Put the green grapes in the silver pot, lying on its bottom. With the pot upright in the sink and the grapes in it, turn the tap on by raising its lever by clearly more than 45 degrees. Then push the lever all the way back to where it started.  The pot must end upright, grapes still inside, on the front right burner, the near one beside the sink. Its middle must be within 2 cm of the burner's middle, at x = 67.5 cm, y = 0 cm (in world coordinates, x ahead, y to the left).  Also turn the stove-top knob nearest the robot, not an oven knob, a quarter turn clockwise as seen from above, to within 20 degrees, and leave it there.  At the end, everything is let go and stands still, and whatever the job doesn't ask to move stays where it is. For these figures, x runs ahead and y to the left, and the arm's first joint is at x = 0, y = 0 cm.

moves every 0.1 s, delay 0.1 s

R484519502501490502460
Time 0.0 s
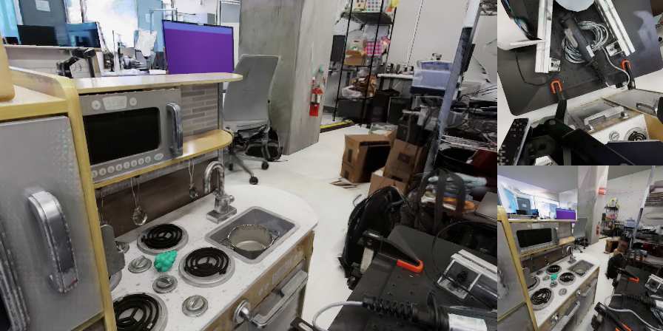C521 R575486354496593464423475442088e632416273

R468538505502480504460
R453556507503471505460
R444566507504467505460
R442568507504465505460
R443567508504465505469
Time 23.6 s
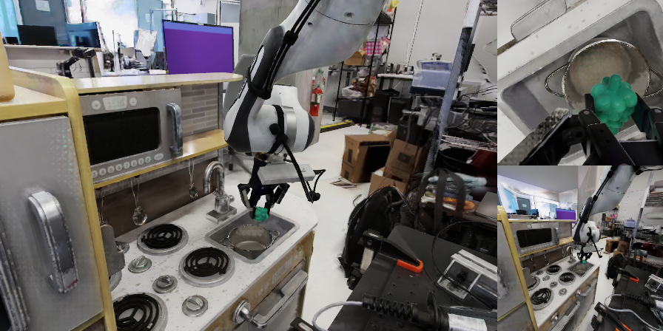C521 R511607430492599507408495460041e549469341

R499504502
R499504500
R499504500
R500502500
hold
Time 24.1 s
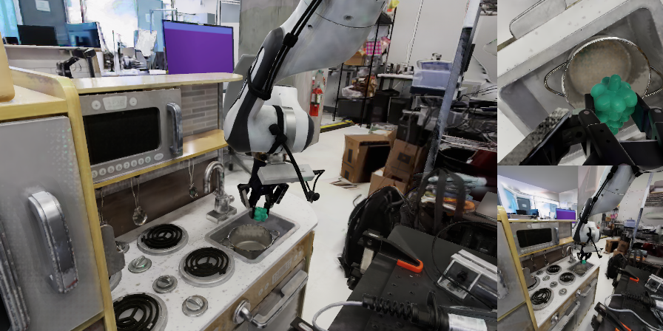C521 R510608430492599506409495459041e550470342

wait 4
R497513500
R494528500
R494528500
R491537501
R490542503
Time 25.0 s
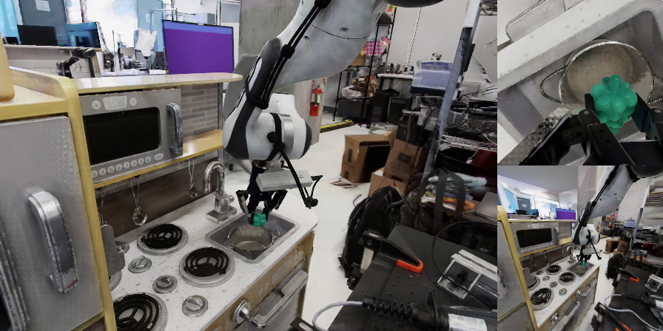C521 R510613429493600506409496458041e549474343

R490533505
R491534507
R492532508
R493529508
R493527508
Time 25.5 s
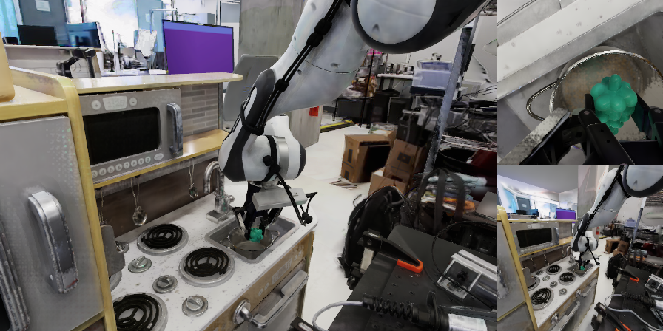C521 R508625429493600505409496458041e548484344

R494524507
R494520507
R494517506
R495513506
R495512505
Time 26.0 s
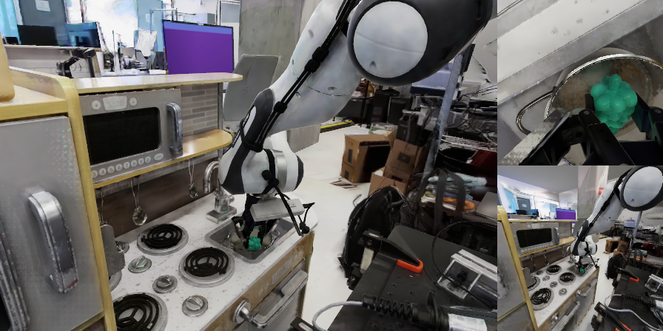C521 R508632430493600505409496458041e549492346

R495512505
R496512504
R496511504
R497509504
R497506504
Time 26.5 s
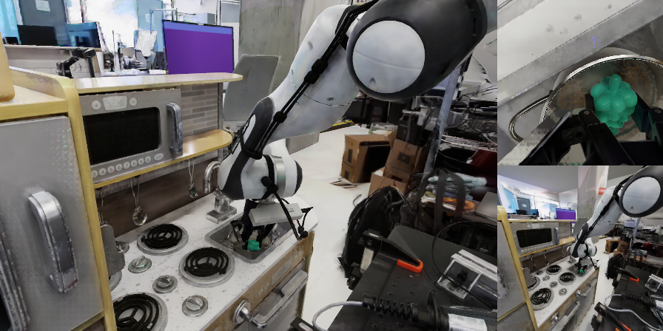C521 R507635430492600506409496458041e549495346

R497504503
R498503503
R498502502
R499502502
R499502502
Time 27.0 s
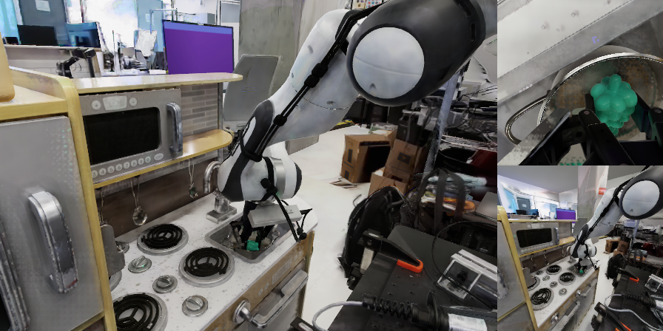C521 R506636431492599506409495459041e549497346

hold
hold
hold
R500500500500500499514
R501499499500500499513
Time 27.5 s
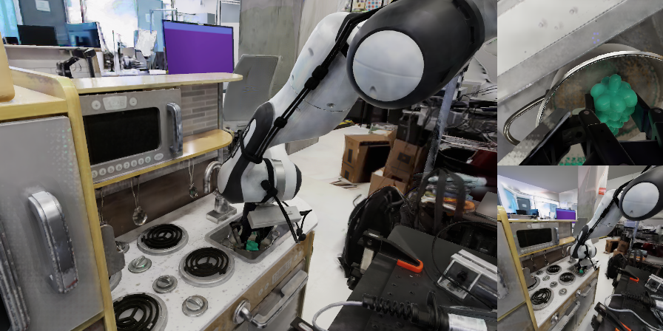C521 R506637431492599507409495460041e550497346

R501500499500500500513
R501500499500499500507
hold
hold
hold
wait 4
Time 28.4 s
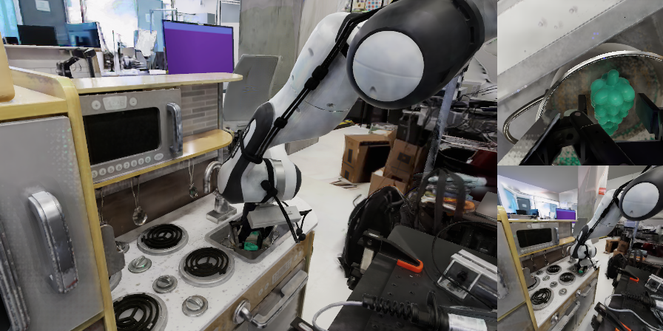C521 R506637431492599507409495460054e550497346

R502484498
R503468497
R504451496
R504437495
R504425495
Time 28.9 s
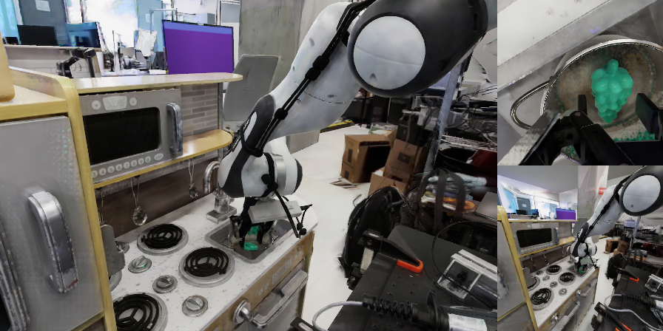C521 R506631433491599509409495459054e550493346

R506420494497501498500
R508439490496501498500
R510461486496501497500
R511481485496501497500
R511494486497501497500
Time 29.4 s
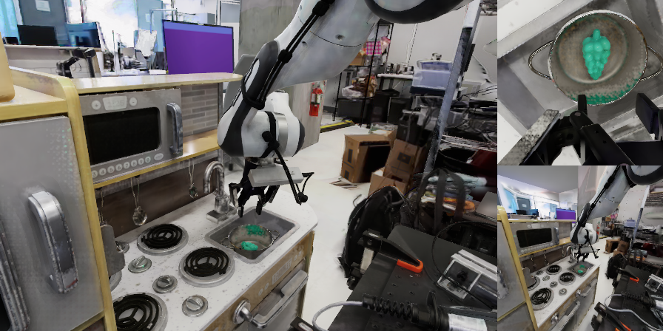C521 R505610435489599509409494459054e550476344

R509497488497501497500
R507496490497501498500
R504493493
R502492496
R500493498
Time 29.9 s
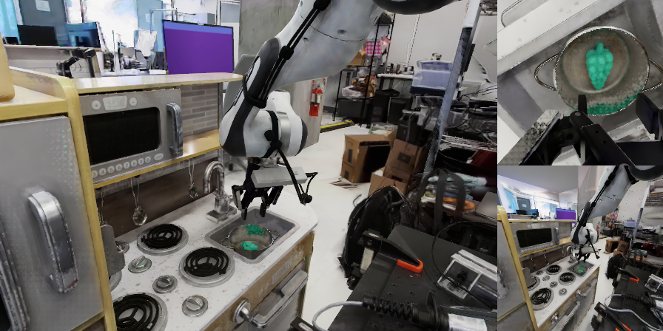C521 R507610432492599507409495459054e549474343

R500497499
hold
R500503500
R500503501
R499502501
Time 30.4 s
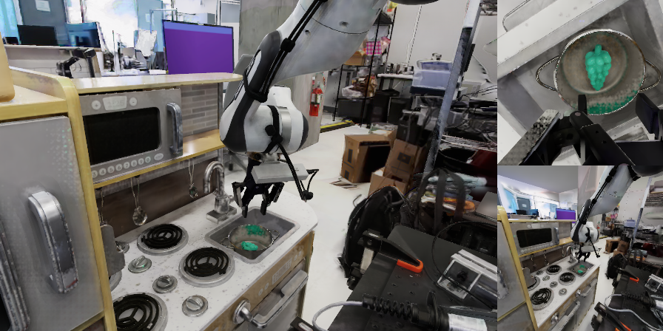C521 R507609432492599506408495460054e550472343

R498502502
R498502502
R498502502
R498502502
R499502502
R499502502
R499502502
R499502502
R498502502
R498501502
R498501502
R498500502
R499500502
Re500501500
R500501501500499501500e500501501
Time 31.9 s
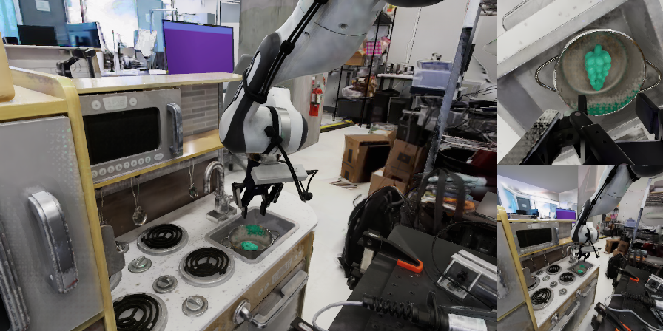C521 R507609432492599506409495460054e549473343

R500502501499498502500e501502501
R499504500499497504500e501503502
R498505500498496506500e502504504
R497506500497496509500e503505505
R495506501496495511500e504506506
R493506501496494513500e505507507
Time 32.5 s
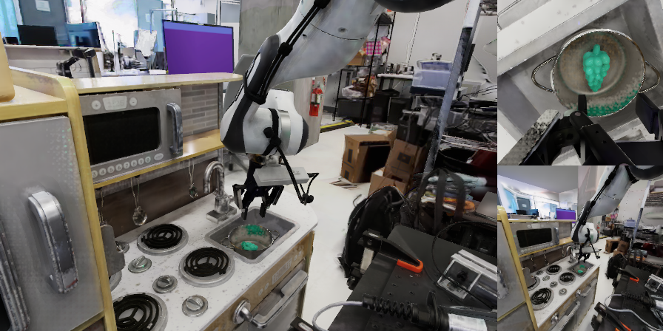C521 R507611432488599505410491458054e550474344

R491506501496492515500e505508508
R489505501497492517500e506508508
R486504503499491518500e506509509
R484502505501491519500e507509509
R482501507503491521500e507510509
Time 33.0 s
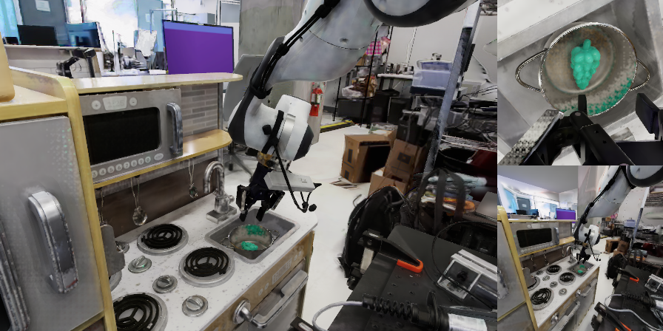C521 R505613433471596501416475452054e551477346

R480499509505491522500e507511509
R480497512507492522500e508511510
R480495516509493522500e508512510
R479492520512493522500e508512510
R480490523514494522500e509512510
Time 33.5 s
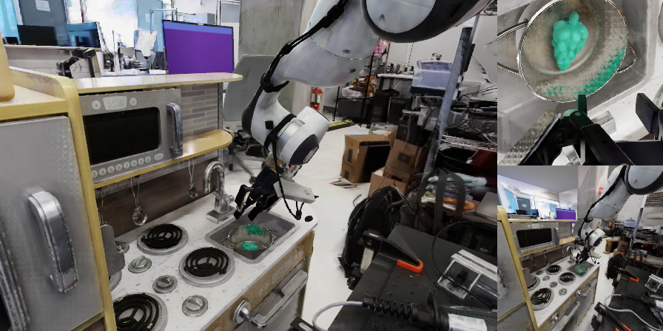C521 R499613436449586504428460443054e553481349

R481489526516495521500e509512510
R483487528518497520500e509512509
R486486530519498519500e508511509
R488485531520500517500e508511508
R490484531520501515500e507510507
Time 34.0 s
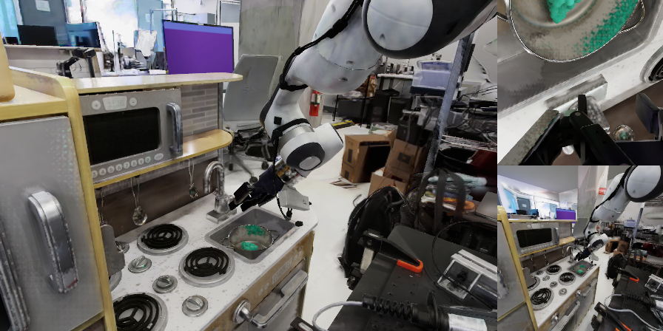C521 R494610445430569517441457432054e556485352

R493484531520502513500e507509507
R495484529520502511500e507508506
R497484528519503509500e506507506
R498485525517503508500e506507505
R499487522514503507500e505506504
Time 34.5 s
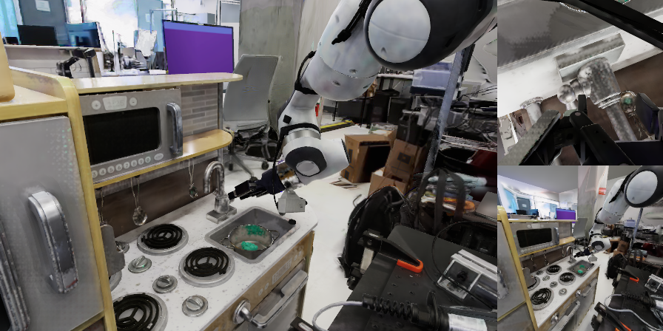C521 R493606455423554532444464425054e558488353

R499489518512502505500e504505504
R499491514509502504500e503504503
R499493510507501503500e502502502
R498494507505501502500
R499495506504501502500
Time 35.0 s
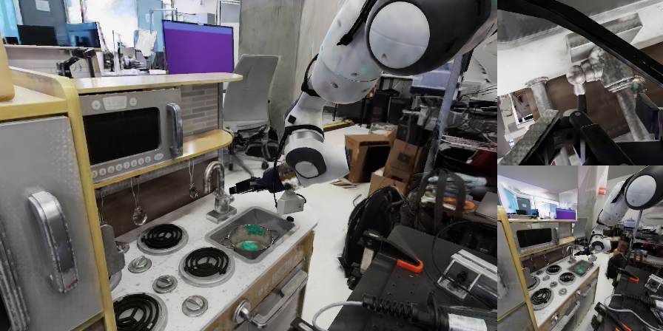C521 R493604459421548538444469423054e559489354

R499495505504501502500
R499495505504501502500
R500496504503500501500
R500498502
hold
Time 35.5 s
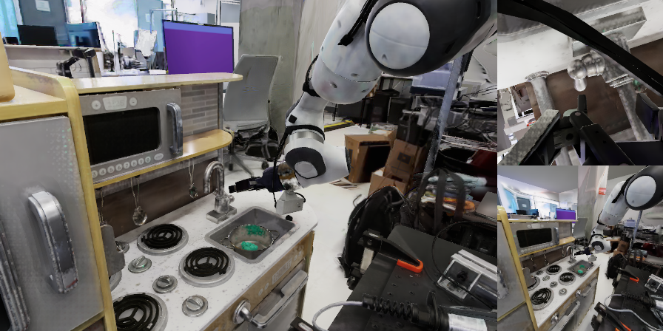C521 R493603460421546540444470423054e559489354

hold
hold
hold
R495502503500500500534
R490503506500500500534
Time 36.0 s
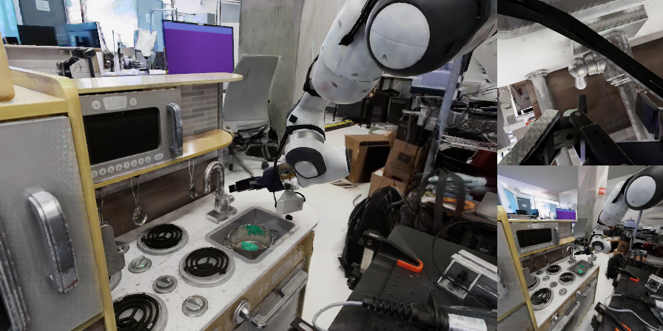C521 R493602460421545540444471422055e559490354

R485505509500500500531
R484507511499501500522
R480512513498502499514
R479516514498502498505
R480516513498502498500
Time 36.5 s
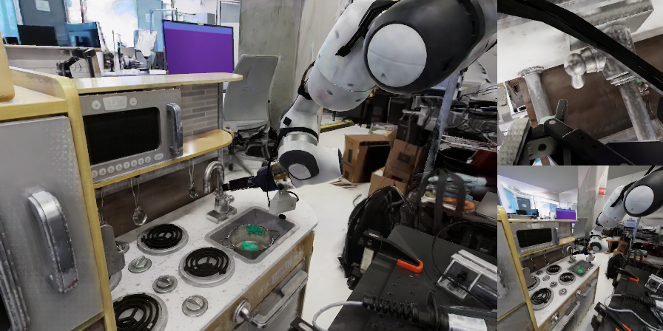C521 R487603463420544540445471422088e559495354

R482517511
R485516509
R487514508
R490512507
R491510507499500497500
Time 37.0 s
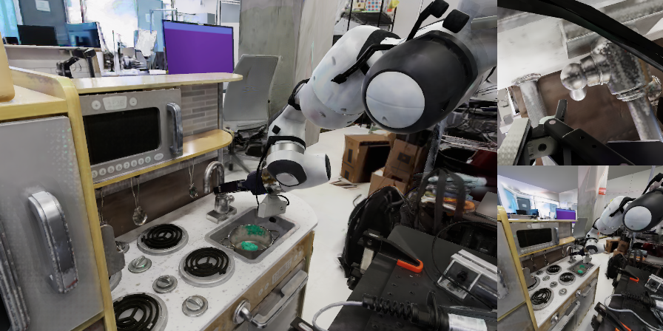C521 R481607465420543541444470423088e560506354

R492509506499500497500
R492509505499500497500
R492509504499499497500
R495507503499499497500
R497506502499500497500
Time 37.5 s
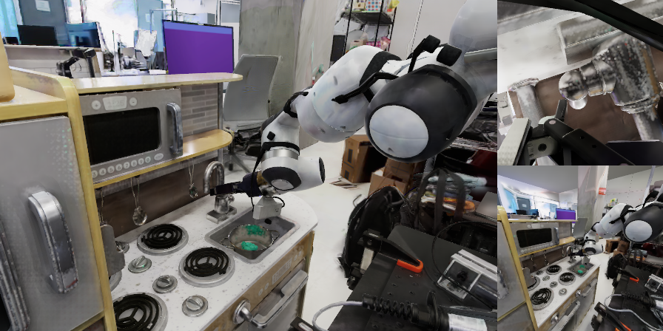C521 R478609467420543541444470422088e561514353

R499504502499500497500
R500503502499500496500
R501502502498500496500
R501502502498500496500
R501501501499500497500
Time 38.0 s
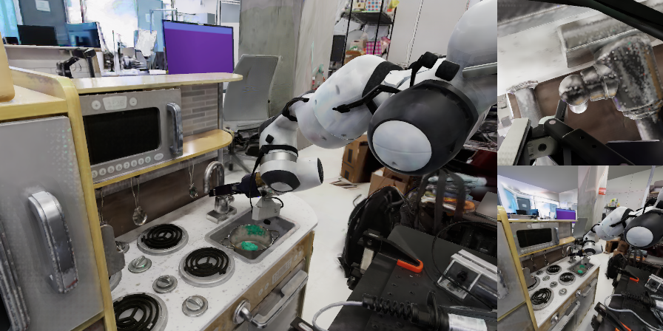C521 R478610467420544541444471422088e563518352

hold
R499502498
R499503498
R499502498
hold
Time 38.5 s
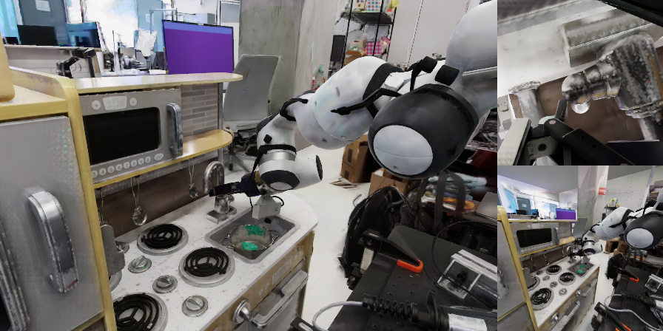C521 R478611467421545541444471422088e563519352

hold
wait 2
R497499496
R493500491
R491500488
R489500486
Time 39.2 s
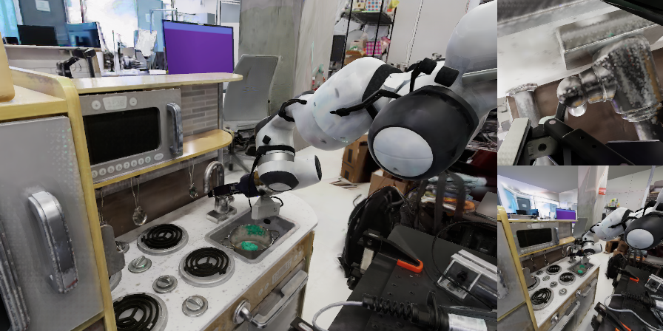C521 R477611467421546540444472422088e562519352

R490500486
R490500486
R490497486
R490494486
R491491485
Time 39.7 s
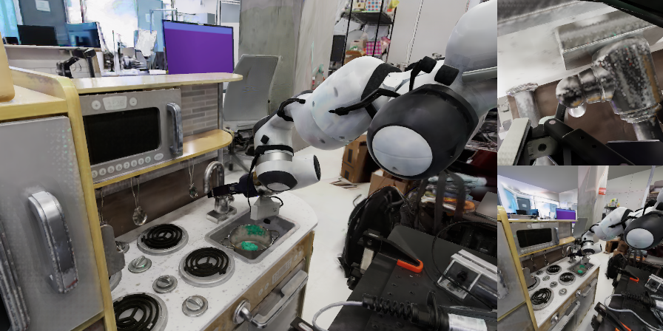C521 R477611467422546541443473423088e562518351

R492488485
R493487484
R494485483
R496485482499499503500
R497485481499499503500
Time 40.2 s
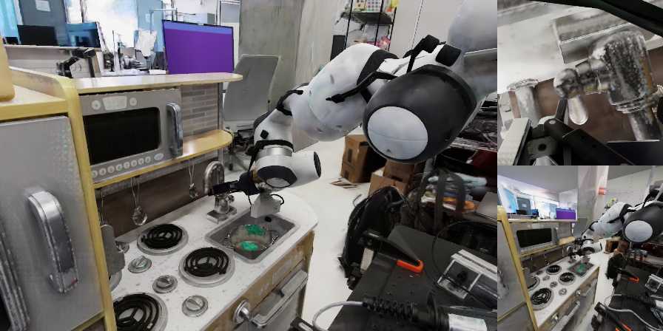C521 R477609466423547542442473423088e560513352

R498485480499499503500
R499486479499498503500e495457504
R498488480499498503500e496463504
R496490481499498504500
R497491487499498503500
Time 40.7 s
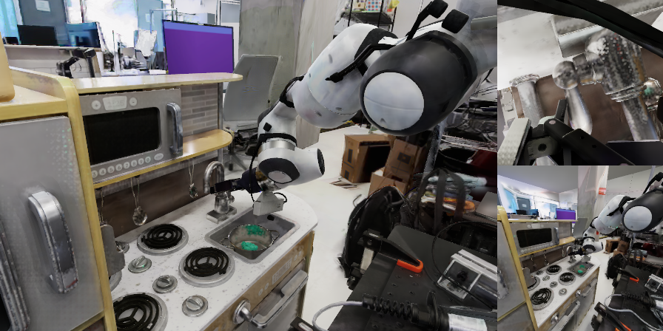C521 R479607465423548543441473424088e558506353

R497492491500497503500
R498492494500497503500
R500492496500497503500
R501492499500497503500
R503493501500498503500
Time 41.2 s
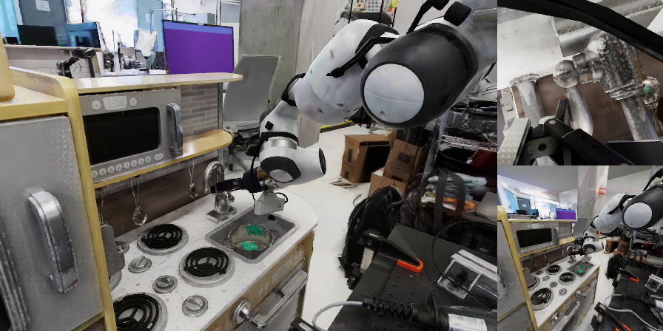C521 R480606465423547542442472424088e558504353

R503493503500498503500
R501493501500498503500
R499493500499498503500
R497493498499498503500
R496493497499498503500
